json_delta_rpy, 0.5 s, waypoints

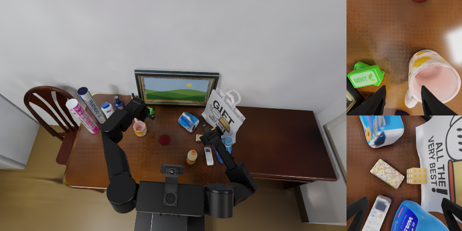R 447 -238 199, 57 0 -82, 49 -80 34, 99. L 564 229 148, 2 -11 -99, -91 42 -7, 46. Camera -87 -4 1350, 50 2 -87, 6 -100 1

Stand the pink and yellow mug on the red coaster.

{"left": {"position": {"x": -6.8, "y": 15.0, "z": -4.8}, "rotation": {"roll": 3.8, "pitch": -2.2, "yaw": -12.6}, "grip": 0.45}}
